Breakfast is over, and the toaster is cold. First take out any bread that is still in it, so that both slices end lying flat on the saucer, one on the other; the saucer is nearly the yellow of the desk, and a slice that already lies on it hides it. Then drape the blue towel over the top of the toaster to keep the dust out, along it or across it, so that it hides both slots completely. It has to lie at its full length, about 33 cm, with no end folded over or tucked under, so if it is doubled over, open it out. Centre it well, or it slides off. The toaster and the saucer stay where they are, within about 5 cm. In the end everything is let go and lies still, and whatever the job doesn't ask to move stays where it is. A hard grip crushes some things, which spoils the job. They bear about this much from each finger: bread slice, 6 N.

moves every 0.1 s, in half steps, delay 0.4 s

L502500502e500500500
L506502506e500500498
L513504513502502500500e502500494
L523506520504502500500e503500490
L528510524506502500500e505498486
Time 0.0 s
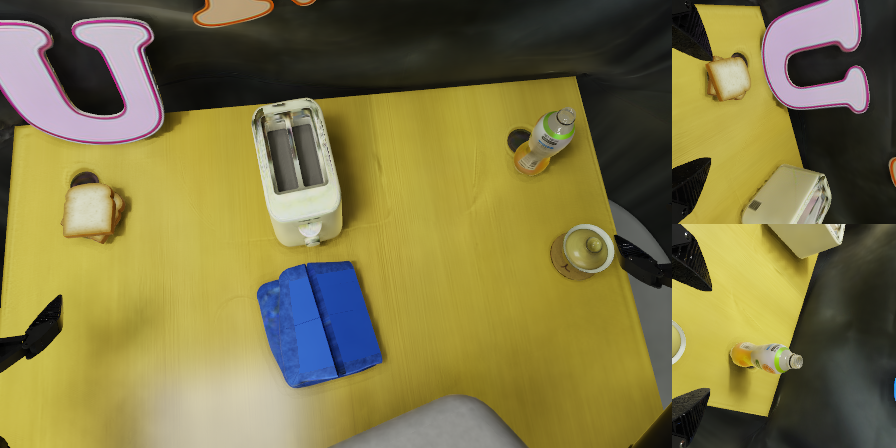C573 R610697316461558571587497549093e588692211 L392696290523556579596502471093e430689184

L538512527e507498485
L546514528506502498500e507498485
L556514532508502499500e510498481
L560518531506500496500e510498481
L570518532507500492500e508496481
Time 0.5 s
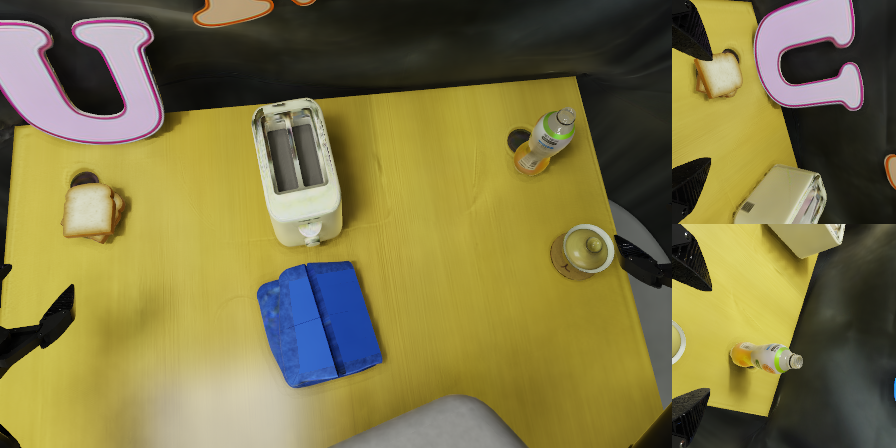C573 R610697316461558571587497549093e588692211 L396698295523554581596504471093e431689182

L574520530507500490500e508496479
L580522524505498490500e510496477
L585522521505496488500e510494475
L591522515503496484500e512494475
L590526507499494482500e512494475
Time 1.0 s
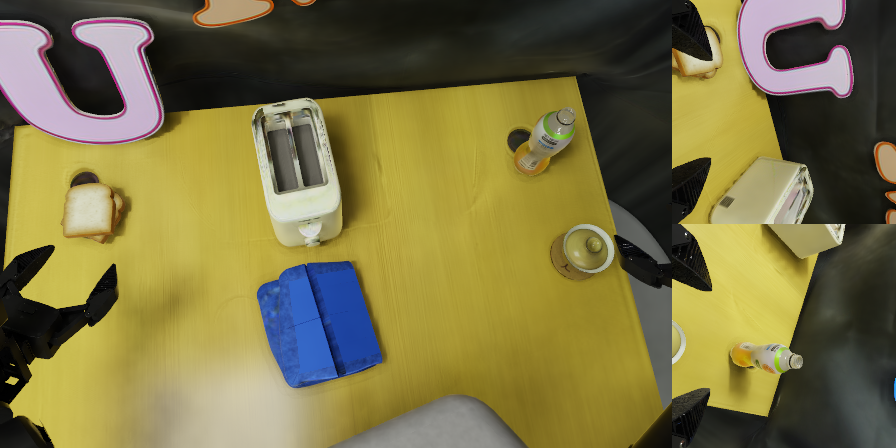C573 R610697316461558571587497549093e588692211 L410701303523547585596502472093e433688177

L590526501498492480500e512492473
L591526495496490480500e512492471
L589530487494488479500e512490471
L590530479492488477500e514490469
L589534469486488477500e514488471
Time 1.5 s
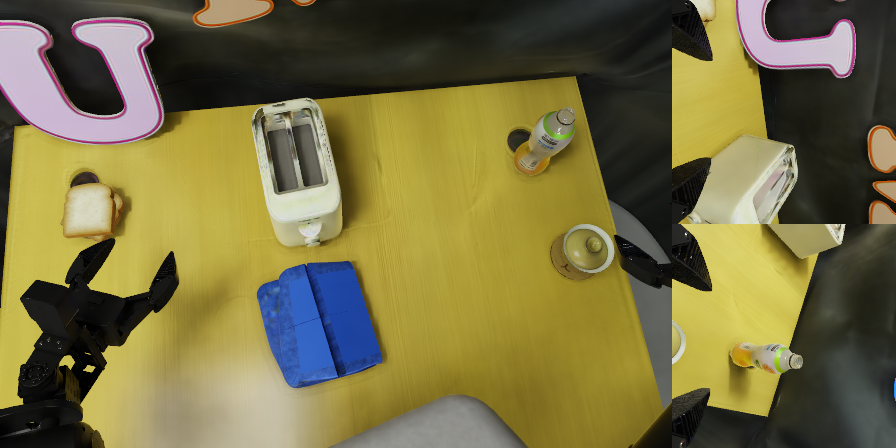C573 R610697316461558571587497549093e588692211 L430706308523541588597491479093e435687171

L585534462484488477500e512488473
L584536456482488479500e512488473
L578538452479488480500e512488473
L576532448477490480500e512488477
L573530443477490480500e512488477
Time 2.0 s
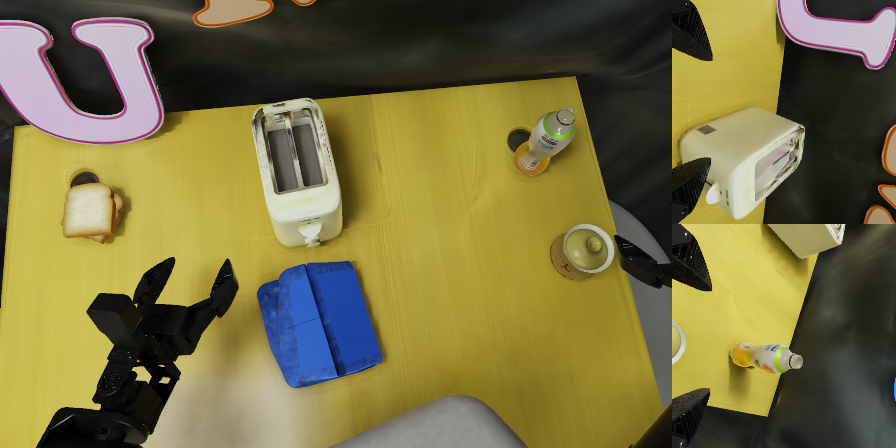C573 R610697316461558571587497549093e588692211 L450713304520544587596471493093e438684164

L567528443477492482500e510488477
L563528443477494484500e510488481
L554522446479494488500e509490483
L550518448481494488500e507490485
L544514455483496491500e507492487
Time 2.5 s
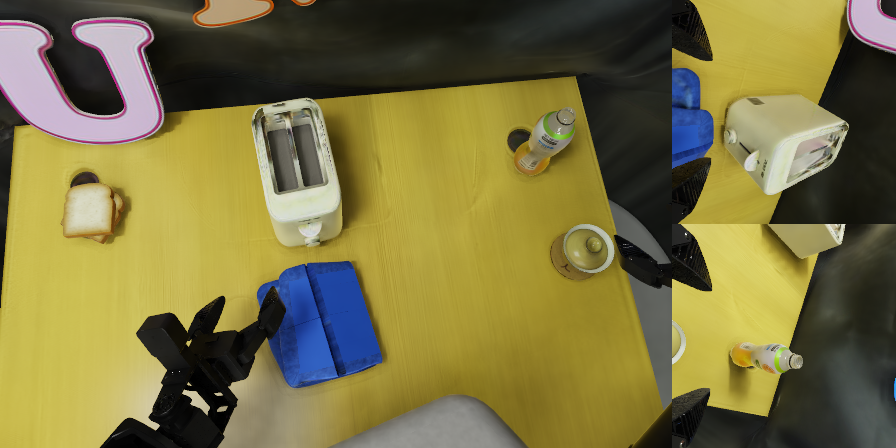C573 R610697316461558571587497549093e588692211 L468722291519557580589456511093e441681158

L535512463485498493500e505494490
L526506472490500495500e503496492
L515502483494500496500e502496494
L507500492e502498496
hold
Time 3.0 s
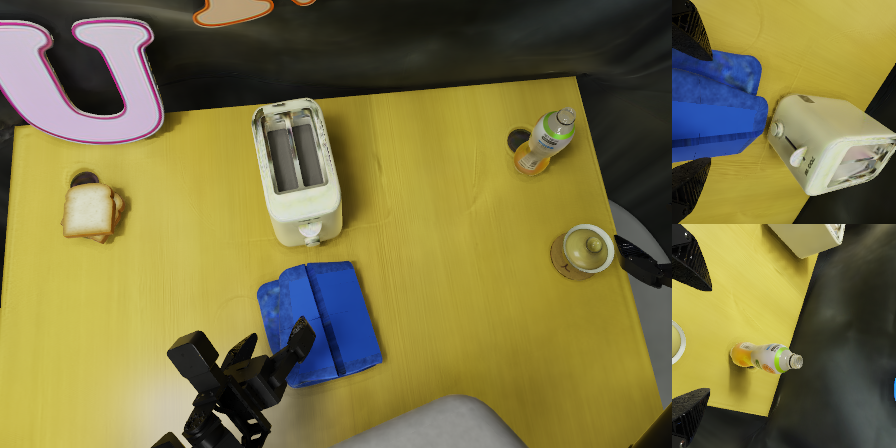C573 R610697316461558571587497549093e588692211 L479727279521569569584451524093e443679154

hold
hold
hold
L500504500500500500487
L500508502500500500487
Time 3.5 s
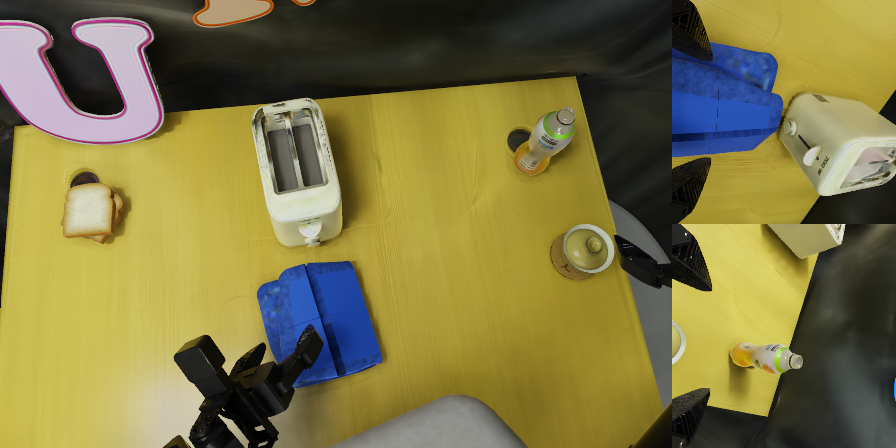C573 R610697316461558571587497549093e588692211 L482728276522571567583450526093e443678154

L502518504500500500490e471500508
L504524506e465500513
L506530502
L504526504
L502518504
L502516504e479502510
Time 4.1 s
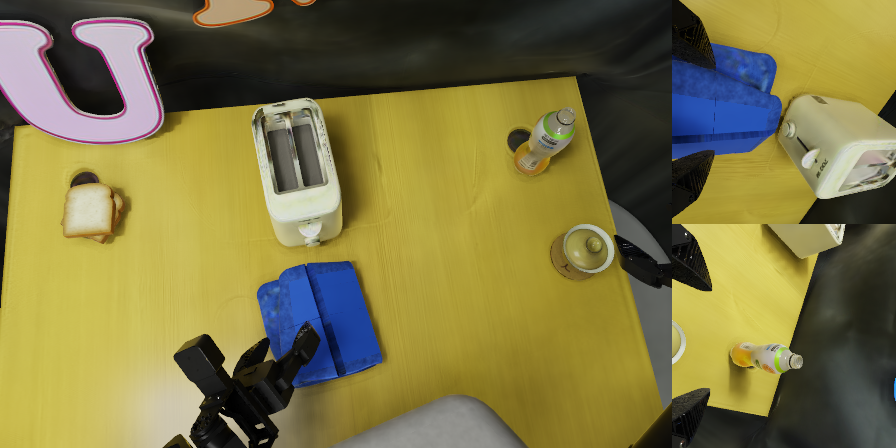C573 R610697316461558571587497549093e588692211 L481730277522571567582449526080e441679154

L502516504e477502512
L504520502
L504512502
L502510502
L502512504
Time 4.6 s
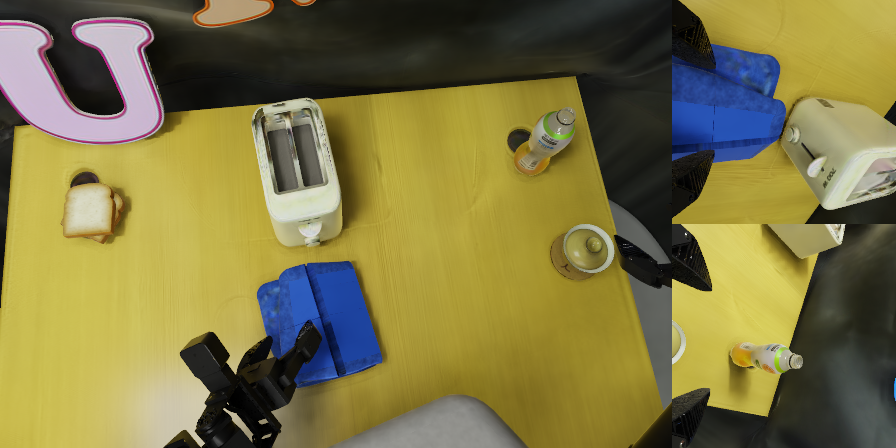C573 R610697316461558571587497549093e588692211 L482735278522571567582449526080e438679156

L502514504
L502512504e485502509
L502510502e483500509
L502512500
L502510500
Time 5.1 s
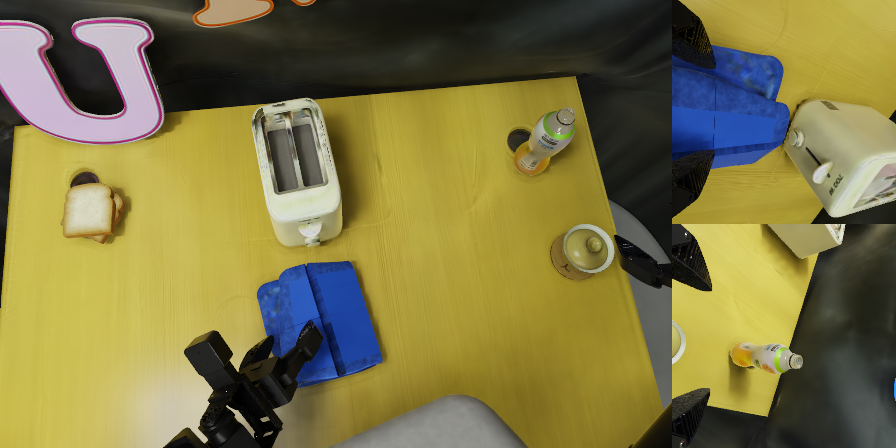C573 R610697316461558571587497549093e588692211 L482738278522571567583450526080e436680158

L500510502
L502510504
L502508502
L502506502
L502508502
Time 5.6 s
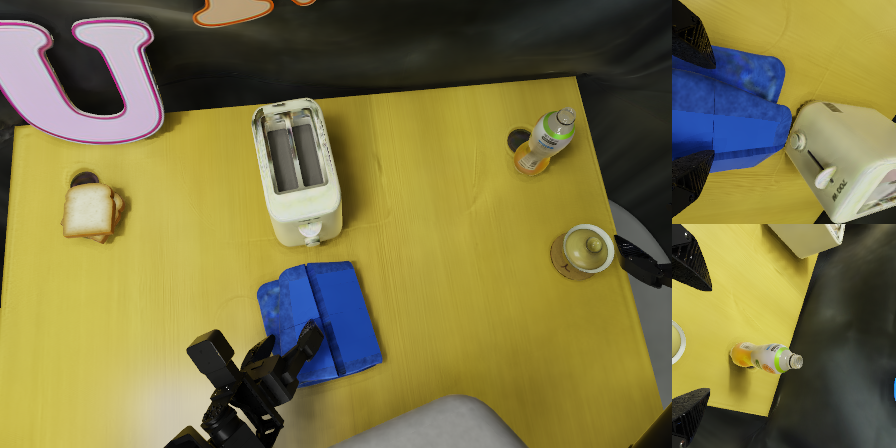C573 R610697316461558571587497549093e588692211 L482740279522571567582450526080e435680159

L502510502
L502508504
L502508502
L502504502500500500460
L502504500500500500460e492500505
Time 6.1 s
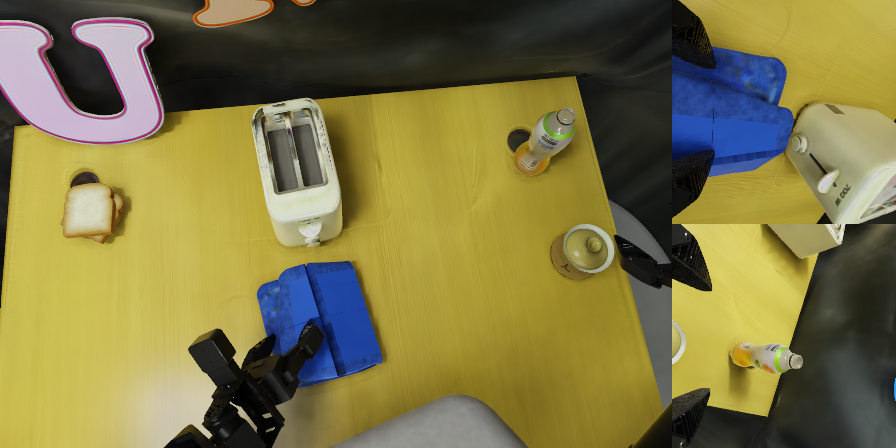C573 R610697316461558571587497549093e588692211 L482742279522571567583450526080e435680159

L500504500500500502460e490500505
L498506496498500502460
L500508494498502502460
L498510494498502502462
L498512494498502502466
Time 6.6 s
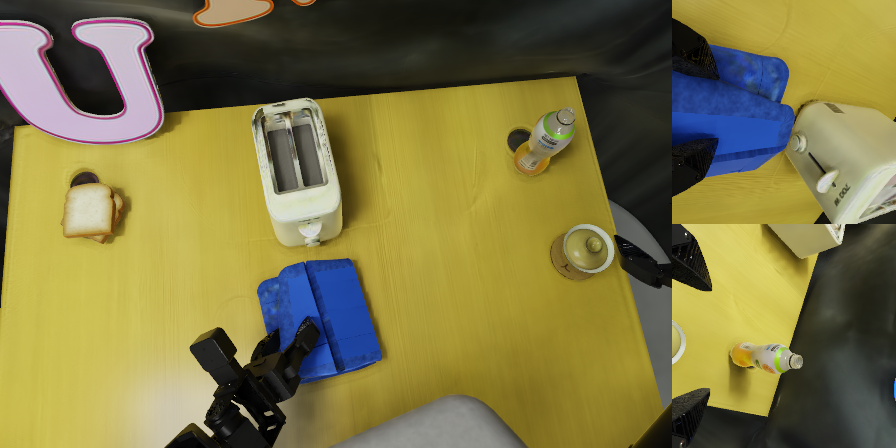C573 R610697316461558571587497549093e588692211 L483742280522570568582449526051e435681160

L499512492498500502467
L499512492498500502468
L499512492
L499512492
L499512492
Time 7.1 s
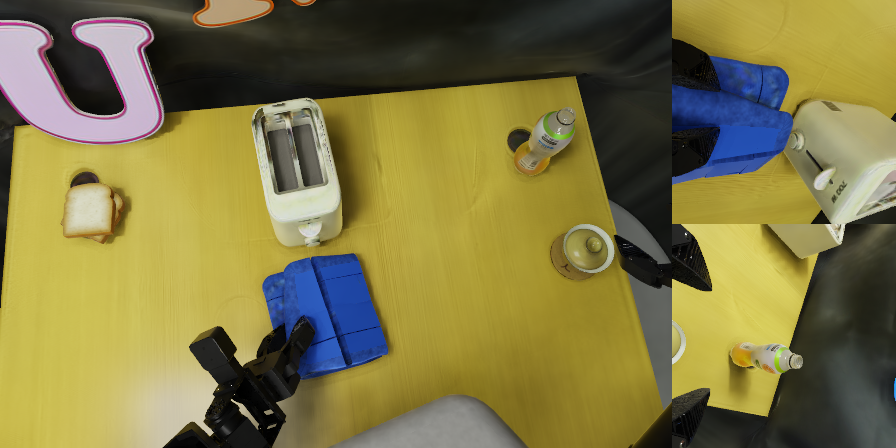C573 R610697316461558571587497549093e588692211 L483742281523570568582449525033e434681160

L499512492
L499512492
L499512492
L499512492
L499512492
L499512492
L503502490
L505492490
L515464487
L523442488498502500472
L533414491498504494477
L536396497501504490480
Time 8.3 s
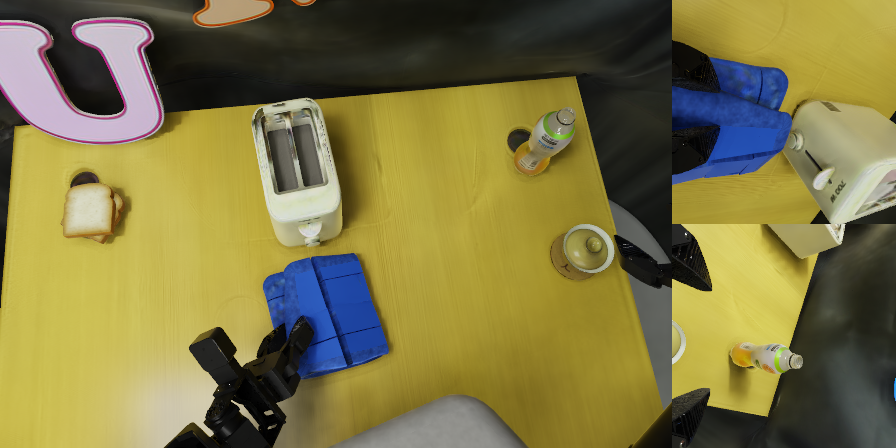C573 R610697316461558571587497549093e588692211 L483741281522570568582449526030e434681160

L532386506503506484480
L532386506504508478480
L523388512504510478490
L525390510504510478490
L523390512504510478490
